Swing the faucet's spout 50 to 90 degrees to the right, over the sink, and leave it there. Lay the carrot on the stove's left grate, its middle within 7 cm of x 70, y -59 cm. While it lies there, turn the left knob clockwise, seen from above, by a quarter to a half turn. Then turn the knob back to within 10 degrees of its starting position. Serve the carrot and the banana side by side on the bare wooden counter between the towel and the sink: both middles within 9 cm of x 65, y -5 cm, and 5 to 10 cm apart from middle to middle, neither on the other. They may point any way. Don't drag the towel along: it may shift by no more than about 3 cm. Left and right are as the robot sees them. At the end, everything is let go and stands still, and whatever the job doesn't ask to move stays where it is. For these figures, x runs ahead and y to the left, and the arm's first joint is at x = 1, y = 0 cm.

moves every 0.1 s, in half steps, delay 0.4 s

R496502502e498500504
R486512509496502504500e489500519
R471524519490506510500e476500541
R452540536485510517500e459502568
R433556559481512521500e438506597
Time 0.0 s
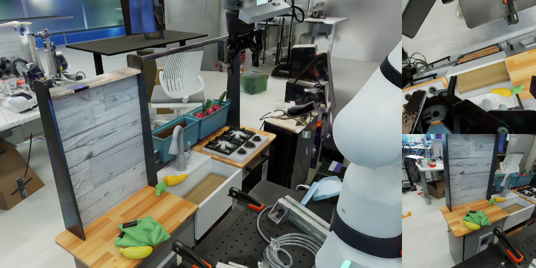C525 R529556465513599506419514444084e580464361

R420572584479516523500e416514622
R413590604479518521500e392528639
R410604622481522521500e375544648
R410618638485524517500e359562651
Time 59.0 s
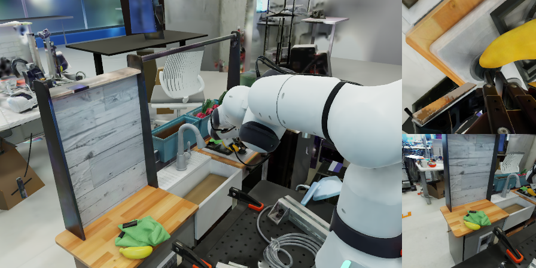C525 R547670568515589542465465587006e543570433

hold
hold
hold
hold
hold
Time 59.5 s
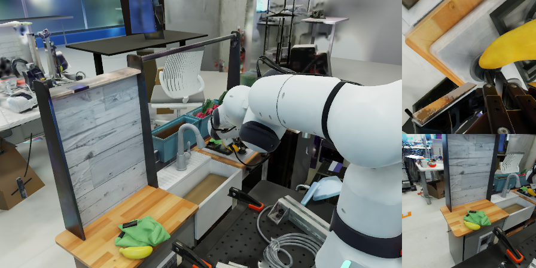C525 R547670568515589542466465587005e543570433

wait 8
R500502498500498500498e498500498
R500502498500494498498e498500498
R500502498498490496498e498500498
R500502498498482492498e498500498
R500502498496474490498e498500498
R498502498495466486498e498500498
R498504498493460484498e498500498
R498504496493454482498e498500498
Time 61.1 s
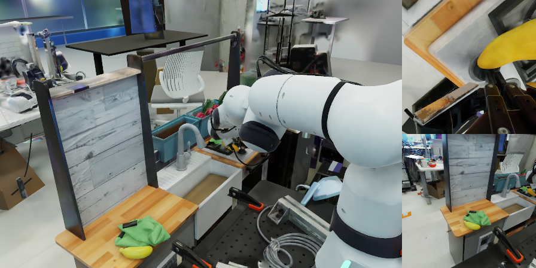C525 R547670568515589542465465587003e543570433

R498504496493450482498e498500498
R498506496491446480499e496500498
R498506496491442478499e496500498
R498506496491438476499e496500498
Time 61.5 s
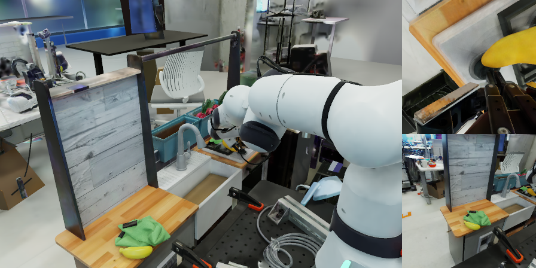C525 R547670568515589542450470581003e543570433

R498506494491436476499e496500498
R498508494493434476499e496500498
R498508494493434474499e494500496
R498508494493432474499e494502496
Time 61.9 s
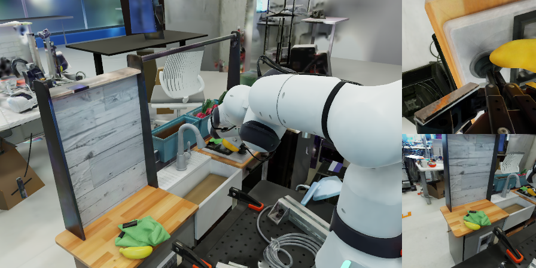C525 R547670568514589542426481565002e543570433

R498508494493432474499e494502496
R498508494495432474499e494502496
R498508494495432472499e494502496
R498508494495432472499e494502496
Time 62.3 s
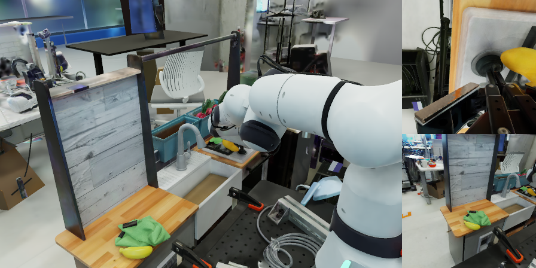C525 R547670568512590542410492542002e543569433

R498508496497434474499e494502496
R498508496497436474499e494502496
R500508496497440476499e494502496
R500508496499444476499e494502496
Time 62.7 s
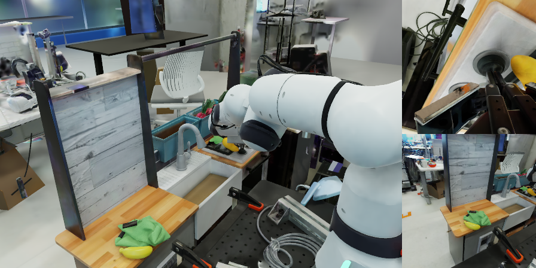C525 R547670568510590543401505511002e543569433

R500508496499448478499e492502496
R500508496501450480499e494504496
R500508498501456482499e494504496
R500506498501462484499e494504496
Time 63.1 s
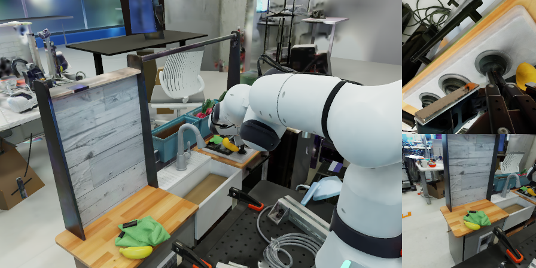C525 R546670568508590543403518482001e543569433

R500506498501468488499e494504496
R500506498504474490499e494504496
R500506498504480492499e494504496
R500506498504486494499e494506496
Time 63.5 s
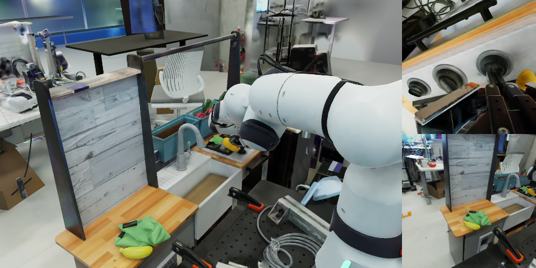C525 R546670568507590543413526459002e543569433

R500506498504490496499
R500506498504492498499
R500506498504494498499
R500506498504494498499
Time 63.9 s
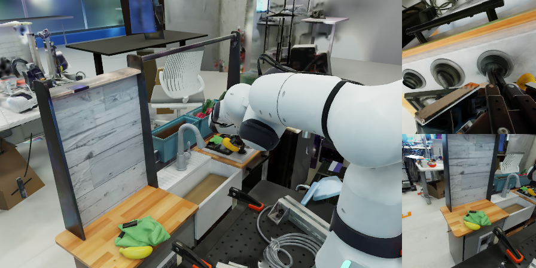C525 R546670568506590543418529451002e543569433

R500506498504496500499
R500506498504496500499
R500506498504496500499
R500506498504496500499
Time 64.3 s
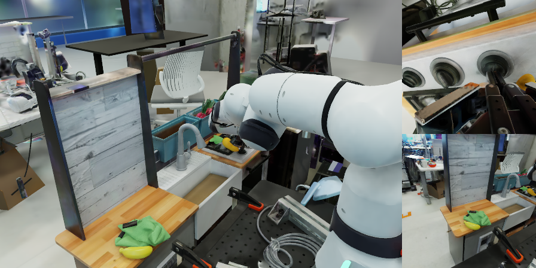C525 R546670568506590543419530450002e543569433

R500504498504496500499
R500502498504496500499
R500498496504496500514
R500494496504496500500
R500488496504496498506e484470503
R504478496504496498500e482460503
R506458494504496498515
R508442492502498498521
R508432490502498498540
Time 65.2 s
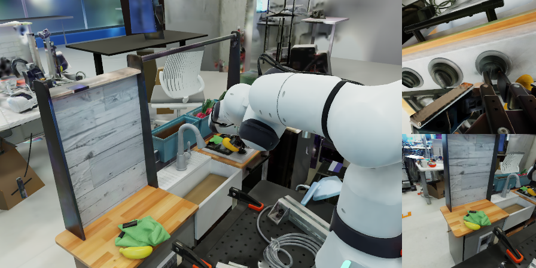C525 R546670568505590543419529449014e543568433

R509428484502498496533
R511450479502498494524
R511470477502498494516e472446493
R513488479500498494507e480464495
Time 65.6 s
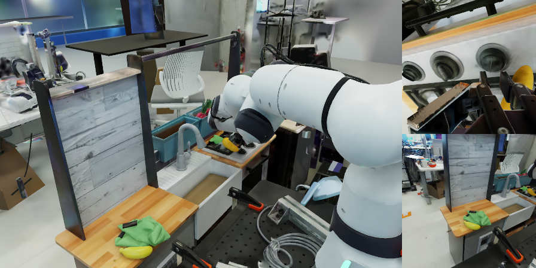C525 R545664569504590544419529449027e541563434

R517496483
R520496489
R520494491504500496500
R516494493
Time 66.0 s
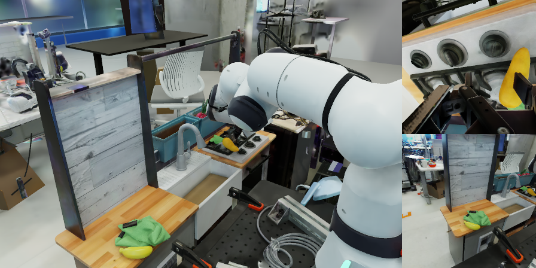C525 R544659568504590544419529449051e538556434

R508494494
R502496496
hold
hold
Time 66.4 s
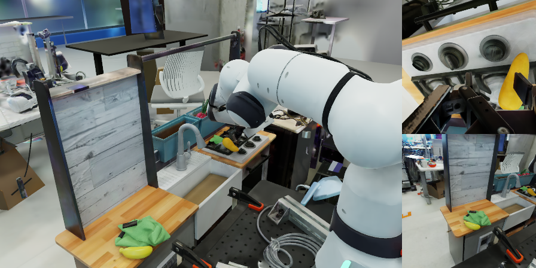C525 R546659567505590544419530449051e537555433

hold
hold
hold
hold
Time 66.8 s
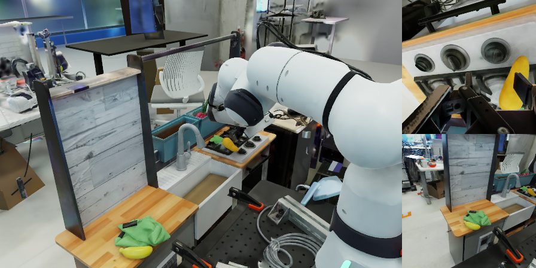C525 R546658566506589544420531449051e536553433

hold
hold
hold
hold
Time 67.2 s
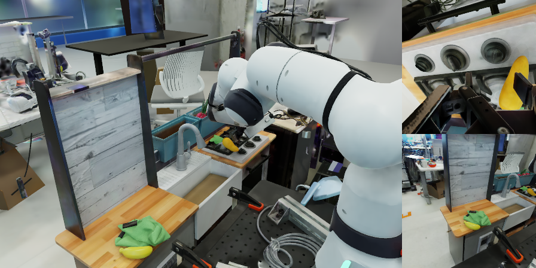C525 R546658566506589545420531449051e536553433

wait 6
R470498509510494498500e488514491
R419492514528488497500e463532472
R394490509534486494500e450542462
R412500500526488493500e454538466
R448508494516494493500
R488504499508498494500
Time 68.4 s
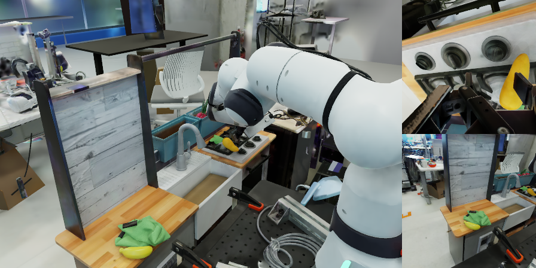C525 R544656568504587549420532449051e534554432

R508500506504498494500
R510496508
R506496506
hold
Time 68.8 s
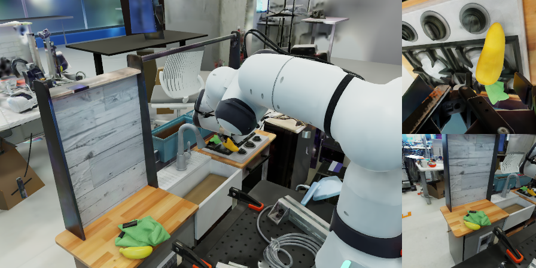C525 R532657567503582557423538449051e529557429

R496504500
R496504498
R496504498
R496502498
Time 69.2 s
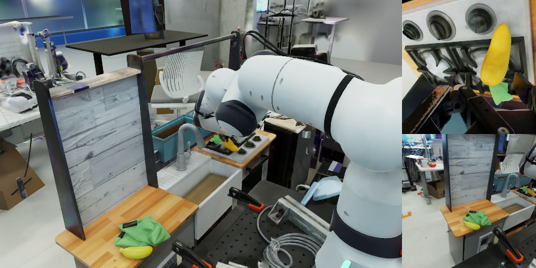C525 R533656568504581558424540449051e529558428

hold
hold
hold
hold
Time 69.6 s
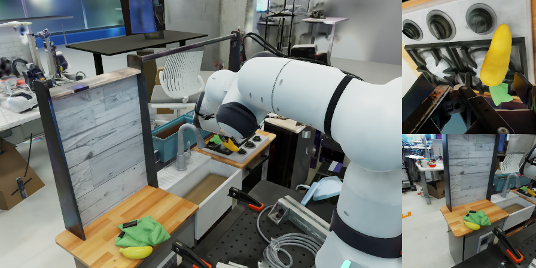C525 R533657568504581559425541449051e530558428

hold
R500514506e514516505
R499546522498502504500e545554516
R497578530498502504500e579592522
R499588530500502504500e591602524
R503570524e577582518
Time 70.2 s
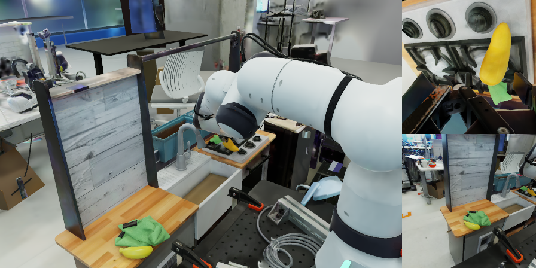C525 R533656568504581559425541449051e530559428

R499542518
R493514516
R491494518504498504500
R495488516
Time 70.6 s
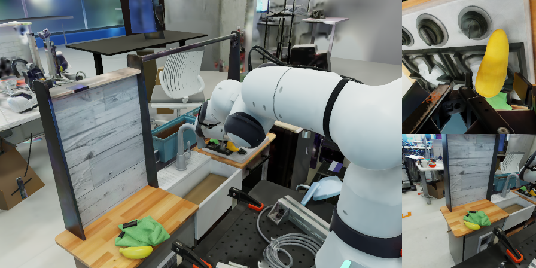C525 R533665570505582557423540450051e535566430

R499490514
R502494510
R502500504
hold
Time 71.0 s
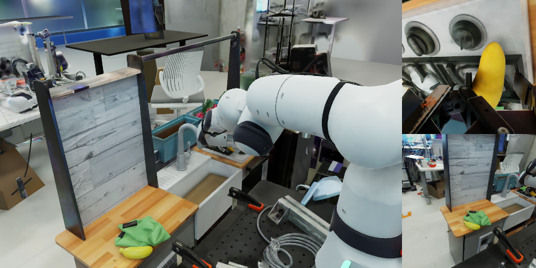C525 R532669571503582558423539449051e540572431

hold
hold
hold
hold
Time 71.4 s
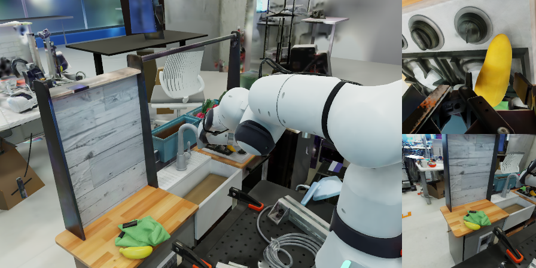C525 R532668572503581558423539449051e541572431

hold
hold
R502500500500500500460
R502500500500500500460
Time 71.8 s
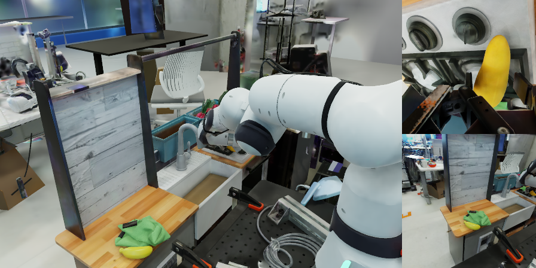C525 R532668572503581558423539450051e542572431

R502500500500500500460
R502500500500500500461
R502500500500500500470
R502500500500500500470
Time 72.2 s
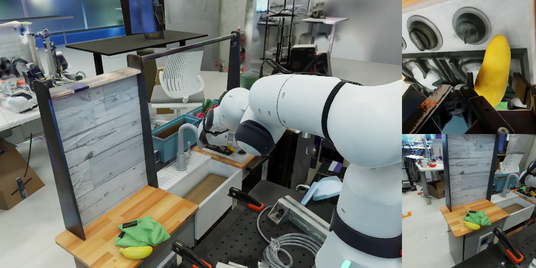C525 R532668572503581559423539450040e542572431

R502500500500500500470
hold
hold
hold
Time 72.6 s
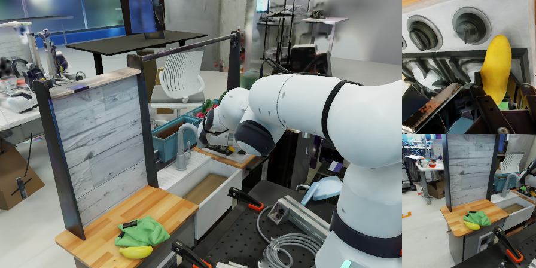C525 R532668572503581559423539450031e541572431

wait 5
R500486496e484484499
R500456490e454450492
R499428476e423414484
R497420468e413402480
R495434468e427414481
R499454472494502496490
R505476476494502496490
R509488480494502498490
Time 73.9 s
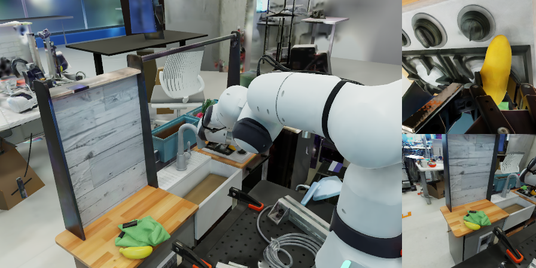C525 R532663572501580560423539450031e538568431

R507492484
R503490488
R498488490
R496490492
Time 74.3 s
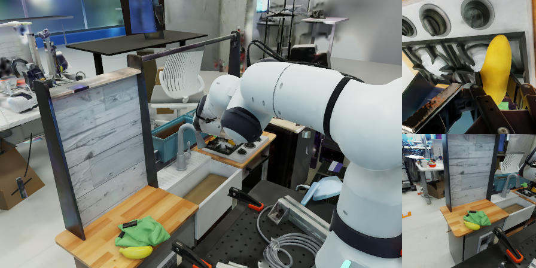C525 R532659570502580560423540450031e532562429

R496496494
hold
hold
R502504502
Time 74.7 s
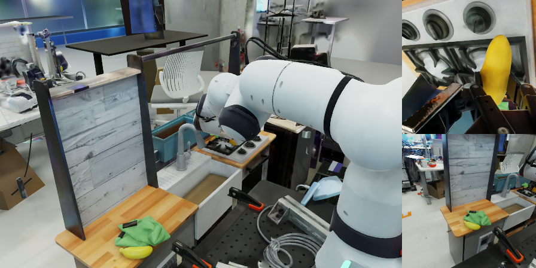C525 R532658569503580559423540450031e531560429

R500504502
R498502504
R498502504
R498502504
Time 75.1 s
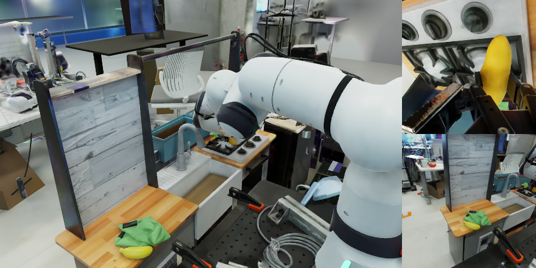C525 R532657568503581558423539449031e530559429

R498502504
R498502504
R498502504
R498502504
R498502504
R498502504
R500502504
R500502504
R502502502
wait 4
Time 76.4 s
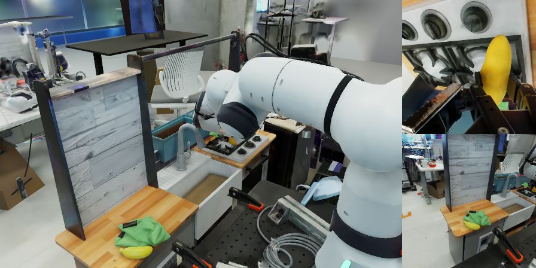C525 R532657568502581558423538449031e530559429

hold
R506470466
R515442429498498500490
R521414391496496502490
R519394361490496502490
R508412373488496503490
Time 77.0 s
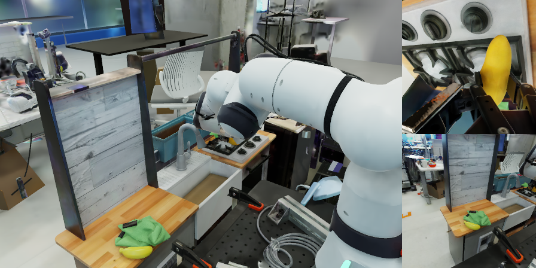C525 R532658568502581558423538449031e530556429

R501416354486496503490
R500420338486496501490
R506442362488498501490
R500446364488496501490
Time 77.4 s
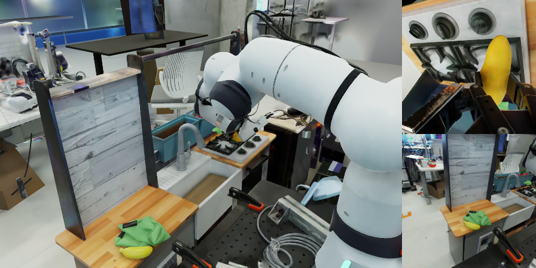C525 R535647560499580560424538448031e526543426

R496450368488496503490
R496450366486494503490
R499458386488496501490
R491460384488496503490
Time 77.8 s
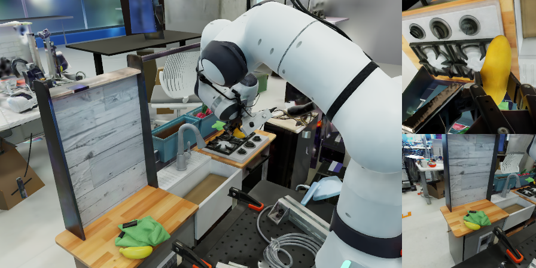C525 R534639548497582557425536445031e523526422

R484462381488494505490
R480462373486494505490
R485468389488494505490
R477472387488494505490
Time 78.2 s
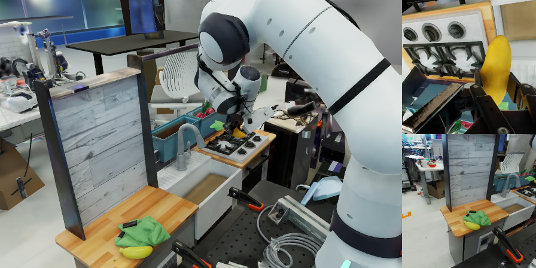C525 R532633537494584554426533441031e523514416

R472478383488492505490
R466482377488492505490
R475486395490494502490
R471492395490496502490
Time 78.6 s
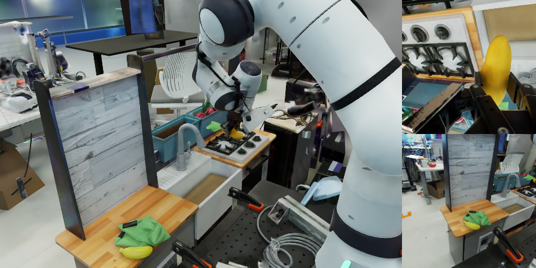C525 R527629525491586551428529437031e523504410

R467498395490496502490
R461504390488494503490
R474502405490496500490
R470508409492496500490
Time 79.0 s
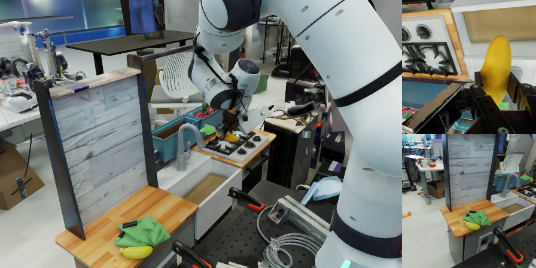C525 R521628514486587547430525433031e524499405

R468512409492498500490
R460518406492498502490
R474514419492498500490
R472518421494498498490
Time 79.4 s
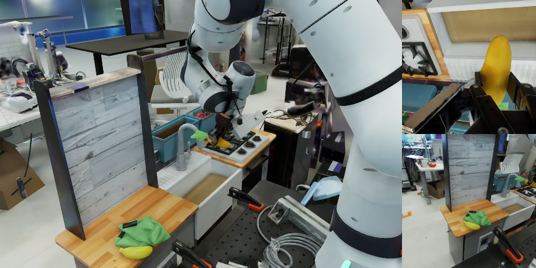C525 R513630506483589543432521430031e523496401

R468524425494496498490
R460530422492496498490
R475526433494498498490
R473536439494498496490
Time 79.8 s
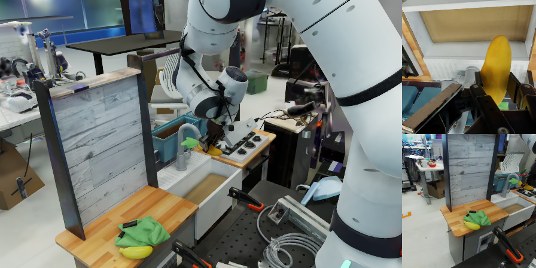C525 R504633496479589540434517427031e521496398

R471546443494500496490
R461556444494498496490
R470548455
R466554464
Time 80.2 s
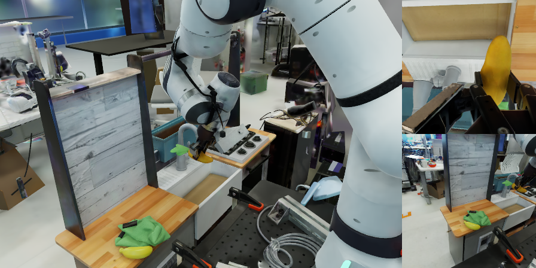C525 R495637489476590536436513424031e519497396

R461560470498502496490
R453568470498502496490
R467558476
R467562480498502496490
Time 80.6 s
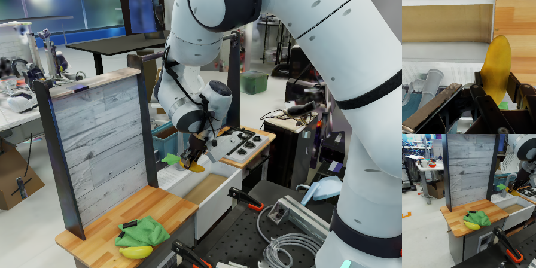C525 R489642483474591534438511422031e516500395

R463566482
R455570482496504496490
R469558485498504496490
R471562487498504496490
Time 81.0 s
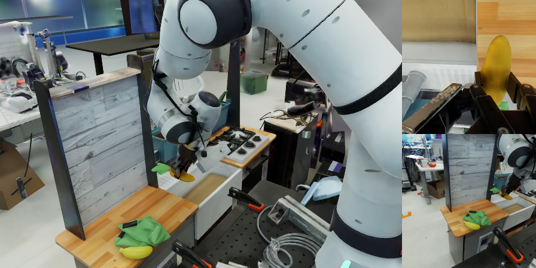C525 R479651479473591532440510421031e511507394

R476562491498504496490
R484550493500504496490
R490550492500504494490
R494550494500506494490
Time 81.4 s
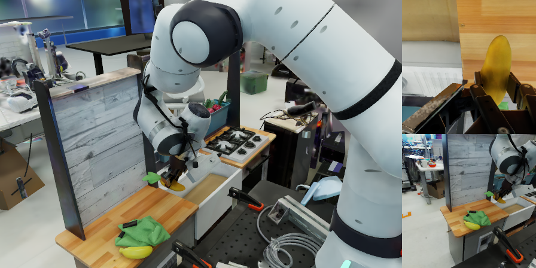C525 R471659477471591530441508420031e507514395

R498550496500506494490
R502548496502506494490
R508544498502506494490
R512532497502506494490
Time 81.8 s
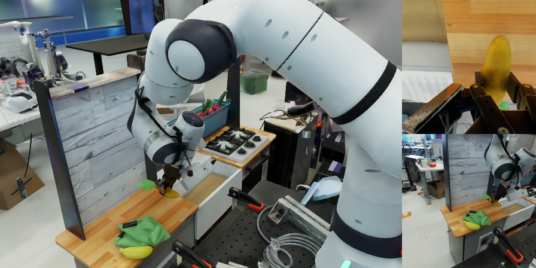C525 R467665476471591529441507419031e505521395

R512528497502506494490
R512524497502506494490
R512524497502508494490
R514524495502508494490
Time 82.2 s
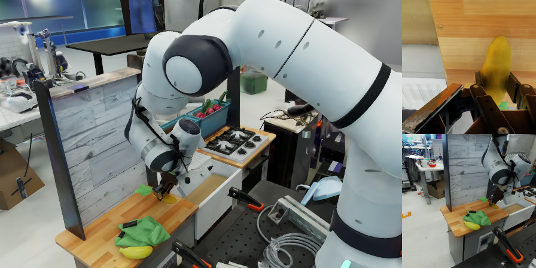C525 R465671476471591528442507419031e504526396

R514526495502508494490
R516522495502506494490
R518516495502506494490
R518510495502508494490
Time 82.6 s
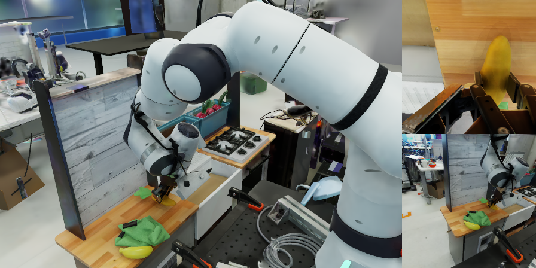C525 R464673477471591528442507419031e503529396

R518506495502508494490
R518504495502508494490
R520504495502506494490
R518504493502506494490
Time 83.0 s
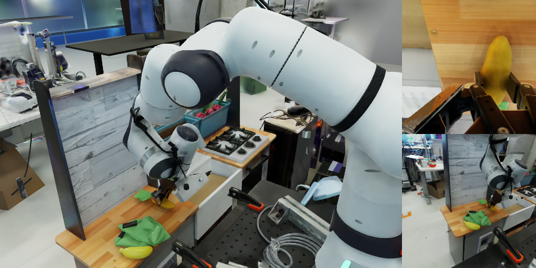C525 R464676477471591528442507419031e503531396

R514502493
R508500494
R506500496
R504498498
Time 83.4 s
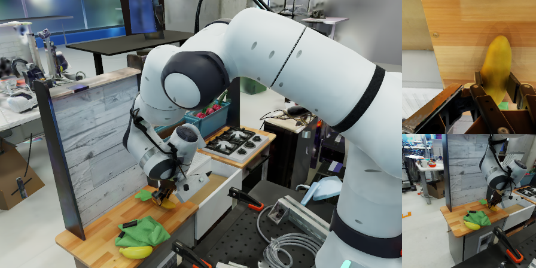C525 R465676477473592530440508420031e502532396

R506498500
R504498500
R504498502
R502496502
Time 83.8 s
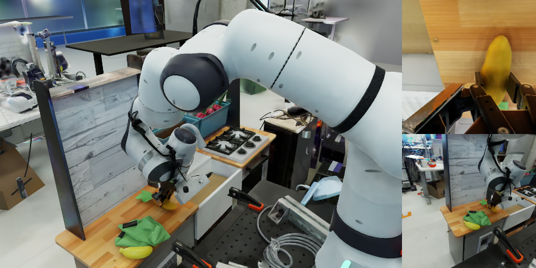C525 R465676476474592531439509421031e502532395

hold
hold
hold
hold
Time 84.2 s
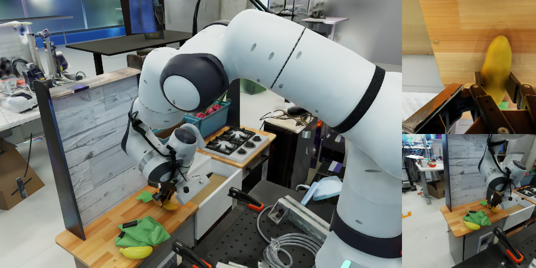C525 R466676476475592531439509421031e502532395

R498498498
R498498498
R498498498
R498498498
